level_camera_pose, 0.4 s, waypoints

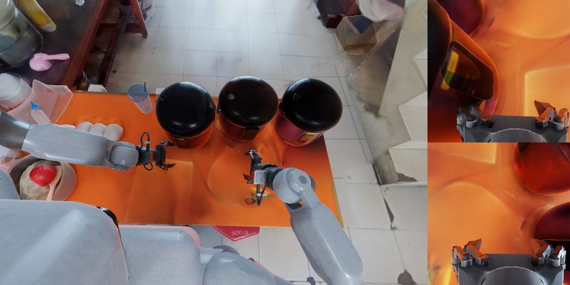R 151 789 225, -26 87 43, 4 -43 90, 88. L -162 868 291, 50 81 31, -3 38 -92, 87. Camera 931, 2 92 38, 100 -2 0
R538697306474587543504457590088 L459717323550581531497538408087

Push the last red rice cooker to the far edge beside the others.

R538697306474587543504457590089 L461715331550579536499542409089
